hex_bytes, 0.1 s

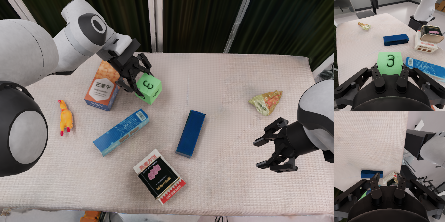R 255 646 153, -48 87 -11, -9 -18 -98, 54. L -68 740 411, 60 71 -38, -53 0 -85, 57. Camera 837, 0 92 39, 100 0 0

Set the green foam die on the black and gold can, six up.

8008008008008008005CE800800800800800800CCE
